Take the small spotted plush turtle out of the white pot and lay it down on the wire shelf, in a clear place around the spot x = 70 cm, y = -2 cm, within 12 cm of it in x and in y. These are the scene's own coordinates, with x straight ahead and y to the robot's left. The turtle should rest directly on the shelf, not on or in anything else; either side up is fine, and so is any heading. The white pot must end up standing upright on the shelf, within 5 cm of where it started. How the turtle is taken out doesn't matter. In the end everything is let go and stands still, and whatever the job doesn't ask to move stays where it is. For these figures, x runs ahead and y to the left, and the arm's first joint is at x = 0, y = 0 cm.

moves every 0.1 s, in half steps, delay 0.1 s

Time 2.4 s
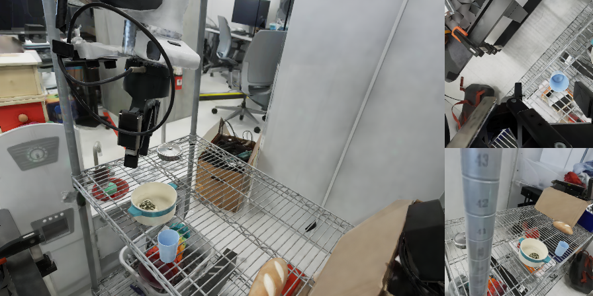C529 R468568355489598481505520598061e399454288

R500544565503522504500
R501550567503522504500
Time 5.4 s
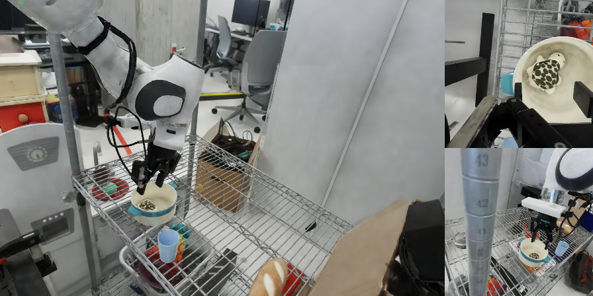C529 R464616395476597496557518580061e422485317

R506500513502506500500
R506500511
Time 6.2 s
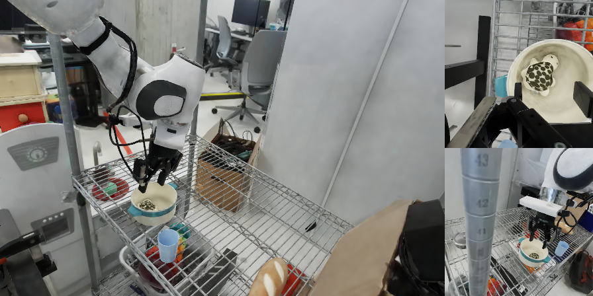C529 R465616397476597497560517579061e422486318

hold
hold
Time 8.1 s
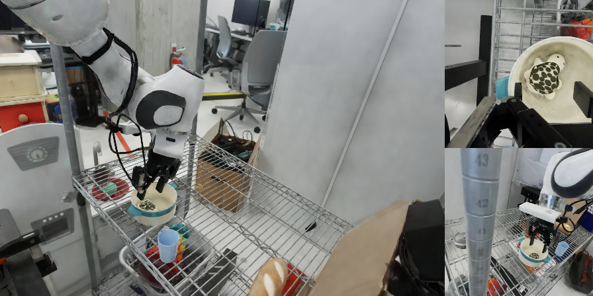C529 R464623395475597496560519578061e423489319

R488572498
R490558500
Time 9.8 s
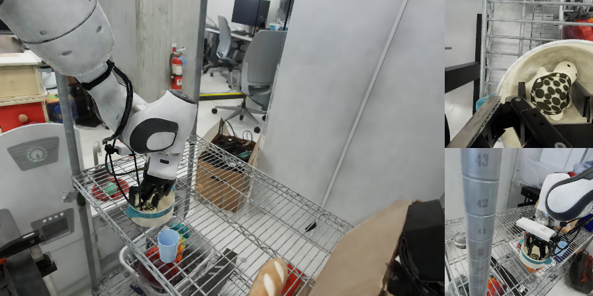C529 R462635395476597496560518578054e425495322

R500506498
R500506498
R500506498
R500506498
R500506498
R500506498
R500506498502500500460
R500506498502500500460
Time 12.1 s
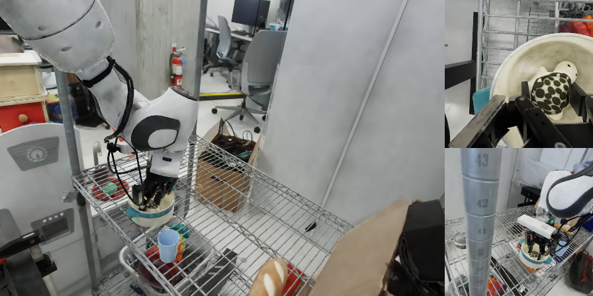C529 R464632395477597498560516578047e425493321

R532374495
R521404494
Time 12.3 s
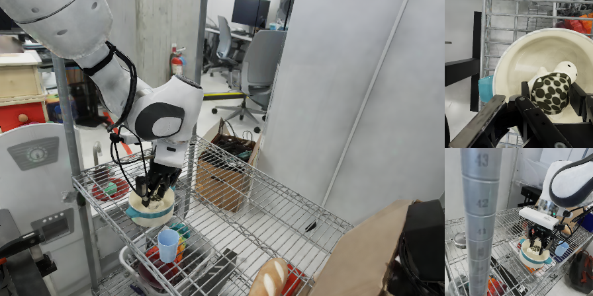C529 R467625395477597498560516578047e424490320

R511436494
R499462492
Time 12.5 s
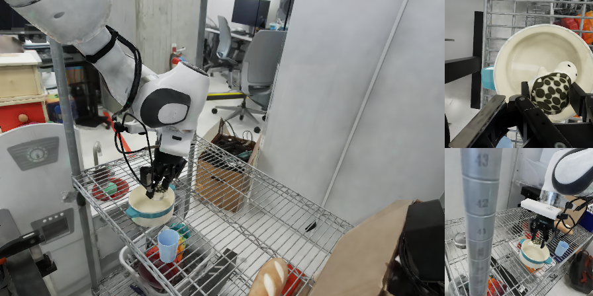C529 R469619396478597498560516578047e423488318

R494474491
R494476491
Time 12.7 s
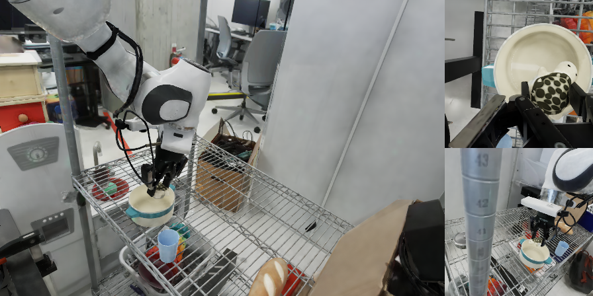C529 R470618396478597498560516578047e423487318

R494476491
R497476492
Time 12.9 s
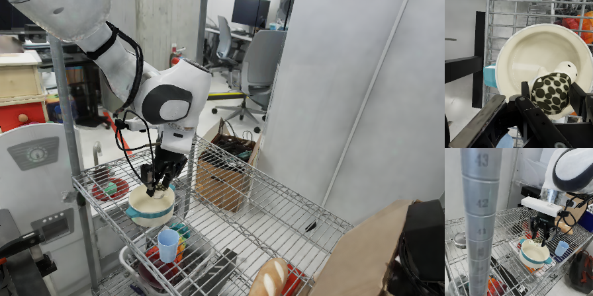C529 R469618395477597497560517578047e423487318

R497478496
R498484498
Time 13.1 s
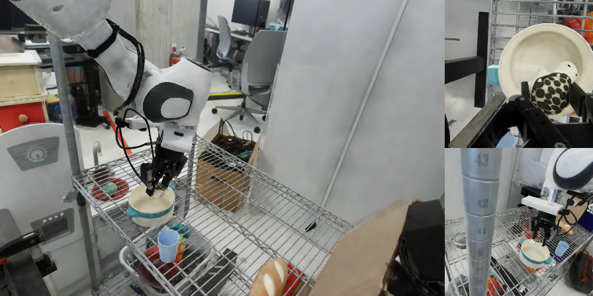C529 R469616395476597496560518578047e423487318

R496492501
hold
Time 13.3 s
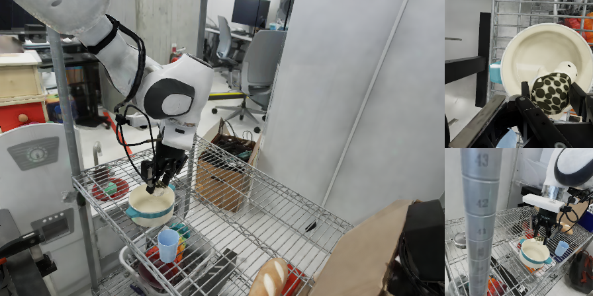C529 R469614394476597496560518578047e423486317

R496504501
R498506498
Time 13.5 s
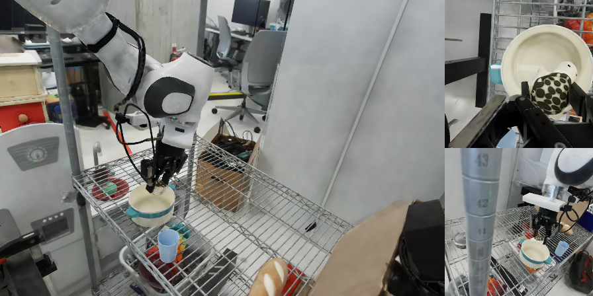C529 R469614395475597497559518578047e423486317

R500506498
R500506498
R500506498
R500506498
R500504500
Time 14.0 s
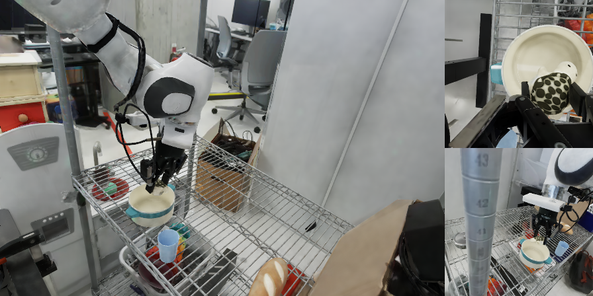C529 R469614394475597496559518578047e423486317

hold
hold
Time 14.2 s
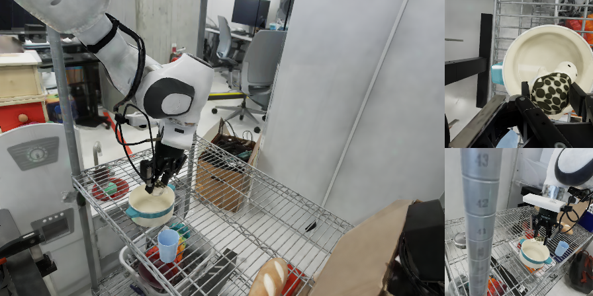C529 R469614394475597496559518578046e423486317

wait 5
R525500494
R549498488
R576498479
R595498476
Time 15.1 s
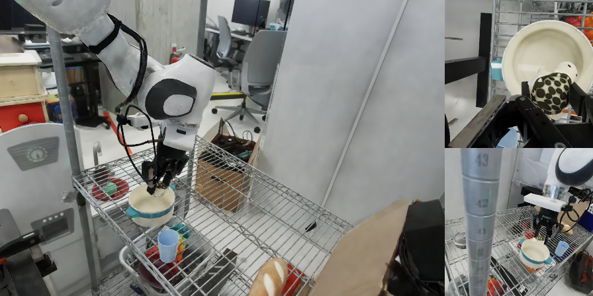C529 R471614393475597497560518578046e424486316

R589498477
R589502477
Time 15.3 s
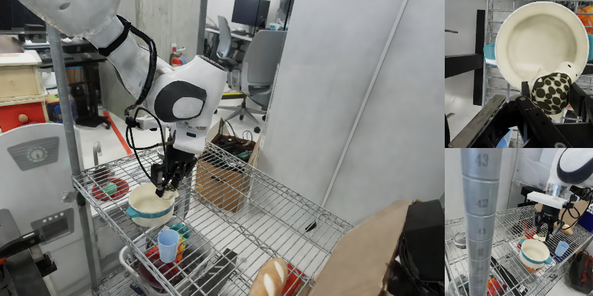C529 R478614391476597498560517578046e426487315

R592506479
R596510478
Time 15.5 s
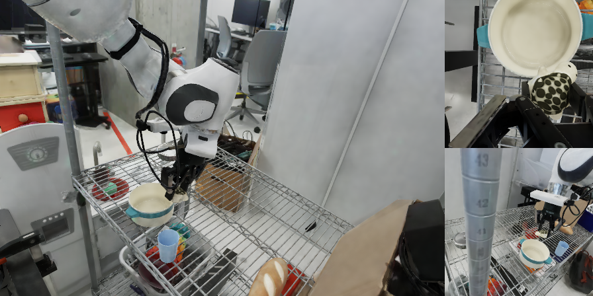C529 R484614389475597499561516578046e429489314

R598524478
R596538478
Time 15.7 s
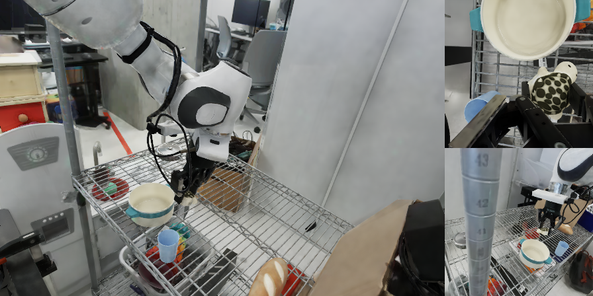C529 R490614387475597499561516578046e431492314

R592546479496496499490
R575566486496496499490
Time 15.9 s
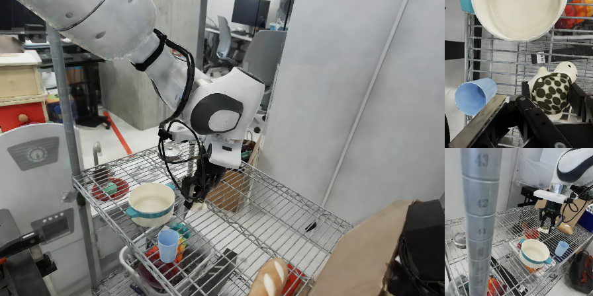C529 R496617385475597499561516578046e434497314

R559580490496496499490
R540570495494496499490
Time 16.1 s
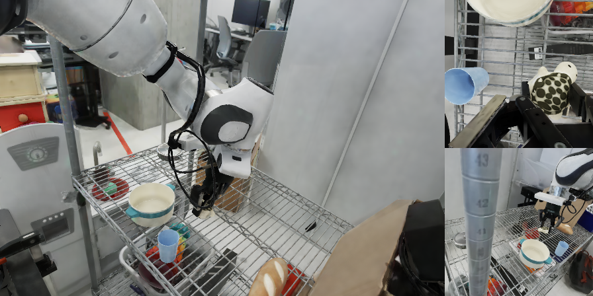C529 R501621383475597500561516578046e436502314

R526568500494494499490
R521562503495494497490
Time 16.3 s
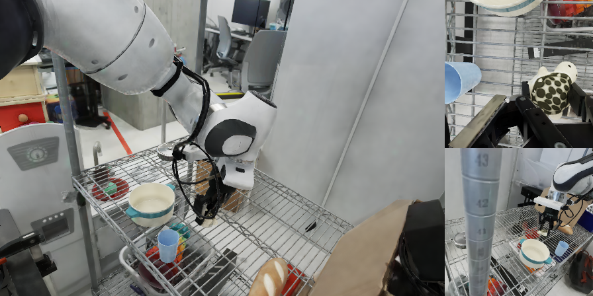C529 R503627382474597500561517578046e438507314

R519546503495494497490
R519534503495496497490
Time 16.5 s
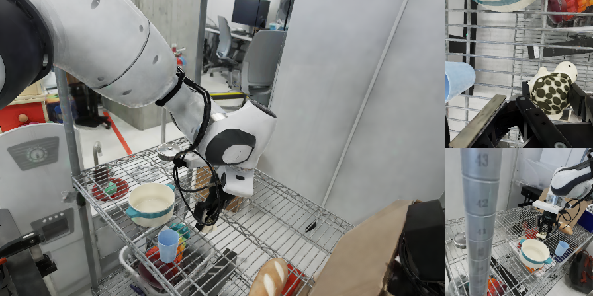C529 R503632382474596499560517578046e439511315

R519520505495496495490
R519508503495496495490
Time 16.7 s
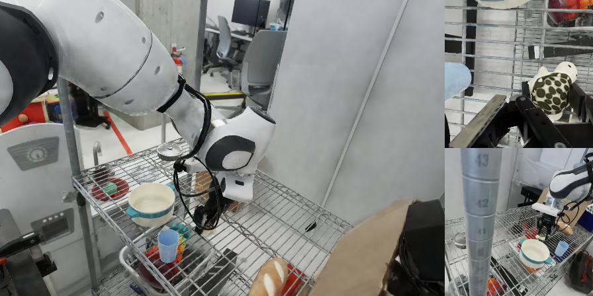C529 R503635382473596499560517578046e439513315

R517502503495496495524
R514498502495496495524
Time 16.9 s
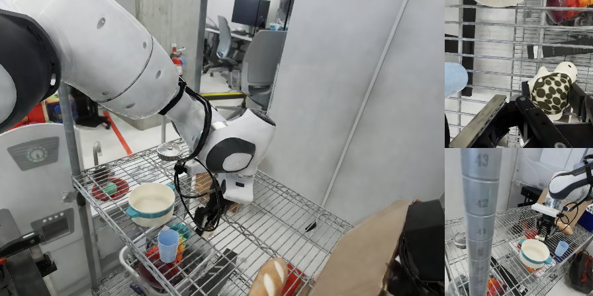C529 R504636383474596499560517578046e440515315

R512500500495496495524
R512500500495496495517
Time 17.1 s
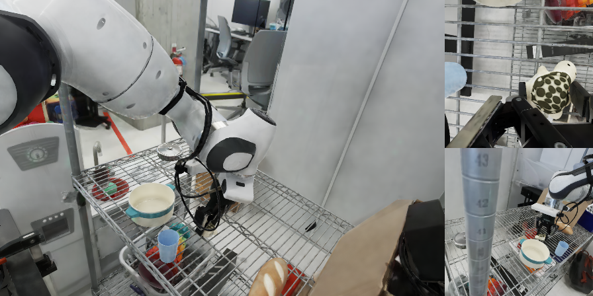C529 R504635383474597499560517578057e440515316

R510500498495496497508
R506502499
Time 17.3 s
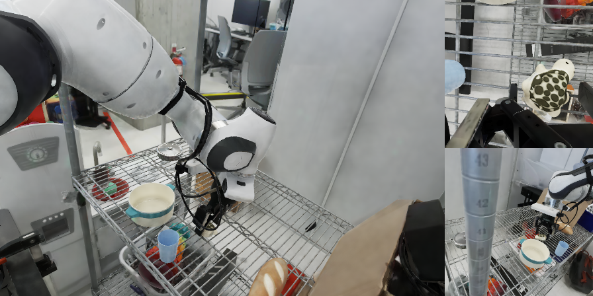C529 R505635383475597499560516578070e440515316

hold
hold
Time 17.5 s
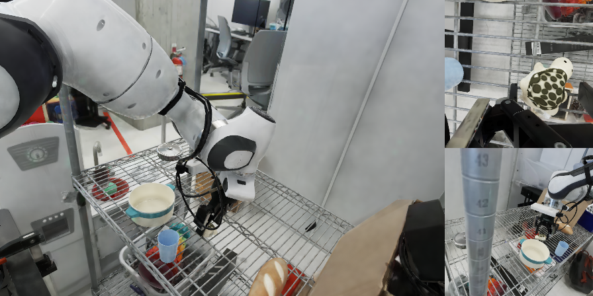C529 R505635383476597498559517579070e439516316

hold
hold
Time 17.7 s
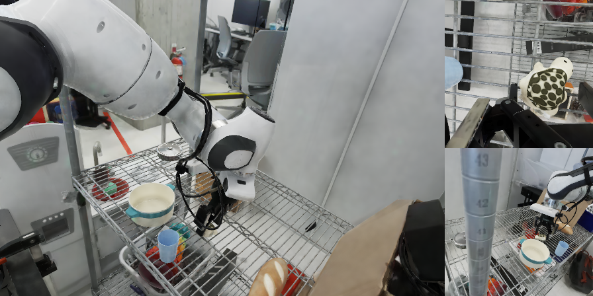C529 R506636383476597497559517579070e439516316

hold
hold
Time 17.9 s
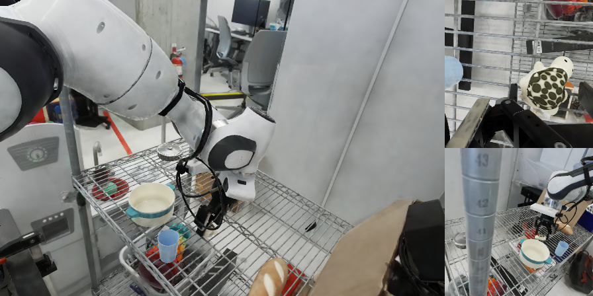C529 R506636383476597497559517579070e439517316

R497486496
R497474494
R498448490
R500424488
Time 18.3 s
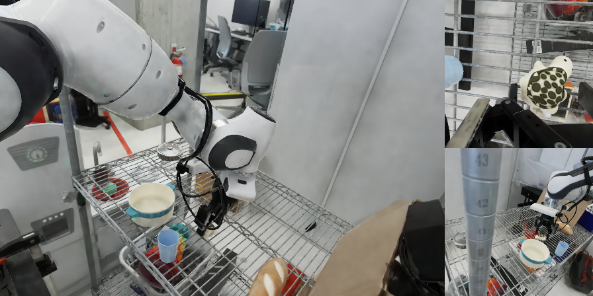C529 R506635383476597497559517579070e439516316

R501394482
R498374476
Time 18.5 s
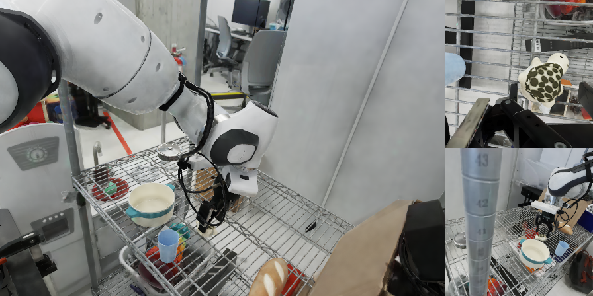C529 R507631383476597497559517579070e439514316

R489374469
R482382464
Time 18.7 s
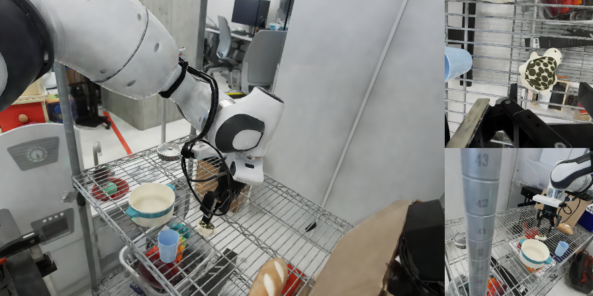C529 R509622383477597497559517579070e438510315

R476420467
R473454472
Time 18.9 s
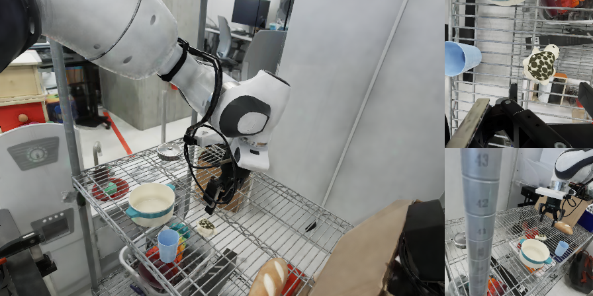C529 R510614382477597497559516579070e438505314

R474482476
R474494480
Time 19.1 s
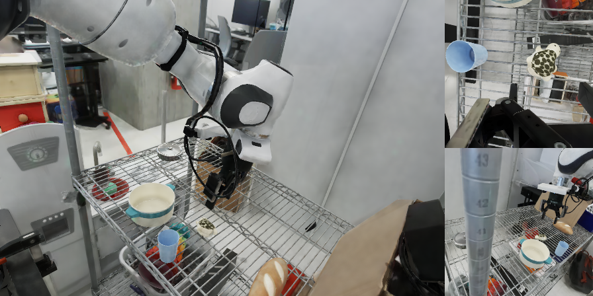C529 R509610381477597497559517579070e437502313

R479496483
R482494487
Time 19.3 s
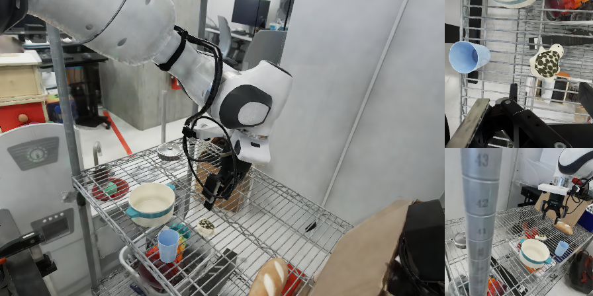C529 R508611380476597496559517579070e437501313

R484494488
R484500490
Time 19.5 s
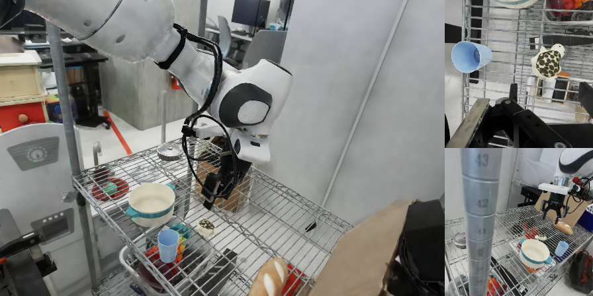C529 R508609380476597497559517579070e437500313

R484508490
R487514494
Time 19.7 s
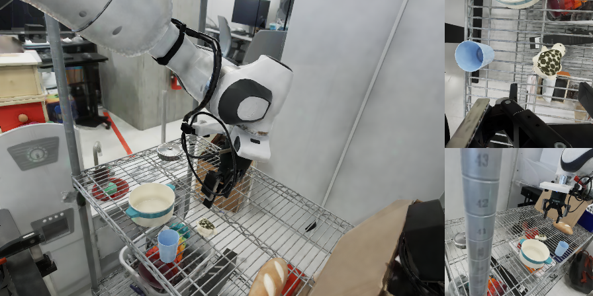C529 R508608379477597497560517578070e436498312

R490514500
R494510503
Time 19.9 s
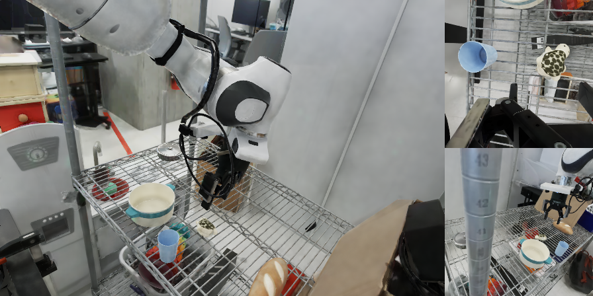C529 R507609378476597496559518578070e436497312

R499504506
R503500506
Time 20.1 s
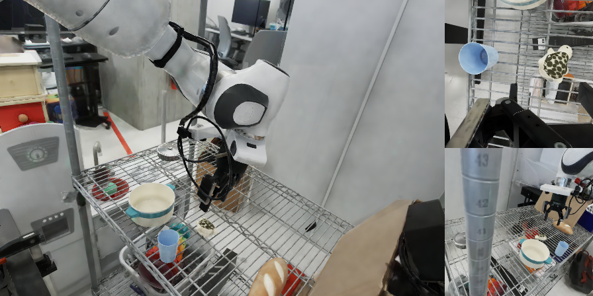C529 R506610378476597496559518579070e436497312

R505498505
R505498505
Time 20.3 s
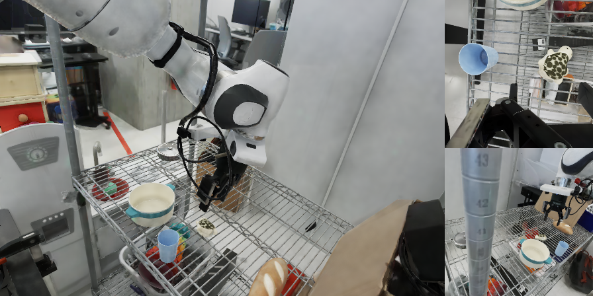C529 R506610378476597497559518579070e436497312

R505498505
R503498506
R503498506
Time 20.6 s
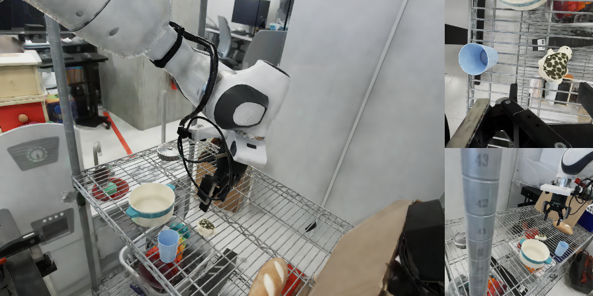C529 R506610378475597497559518579070e436497312

R503500504
hold
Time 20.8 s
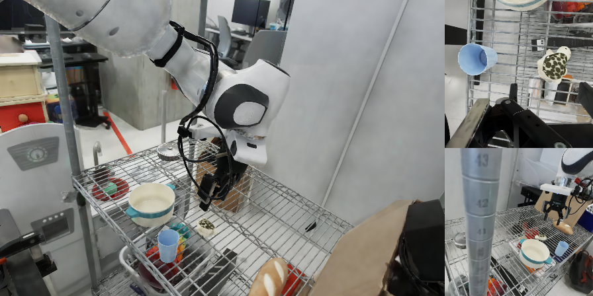C529 R506610379476597497559517579070e436497312

hold
hold
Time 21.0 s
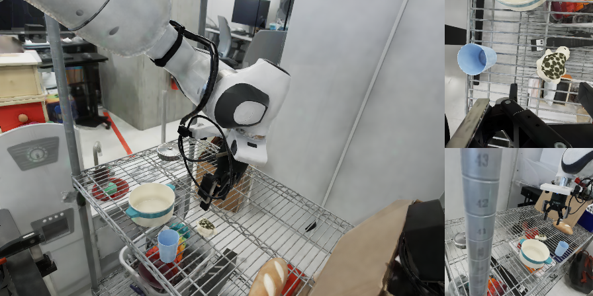C529 R506610379476597497559517579070e436497312

hold
hold
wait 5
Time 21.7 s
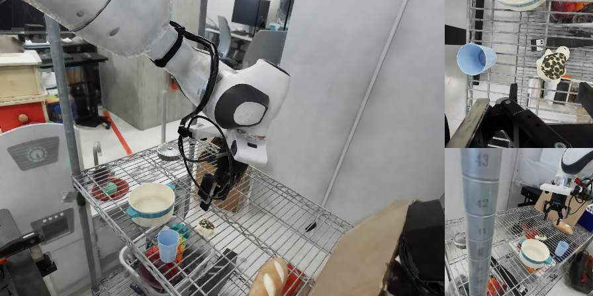C529 R506610379476597497559517579070e436497312

hold
hold
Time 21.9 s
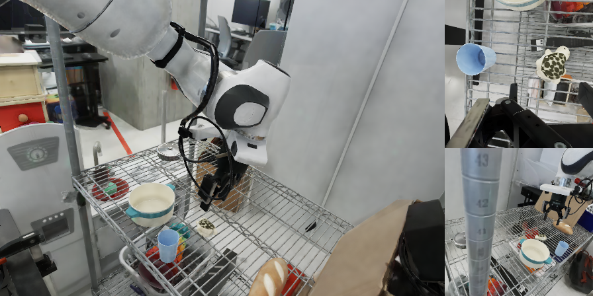C529 R506610379476597497559517579070e436498312

hold
hold
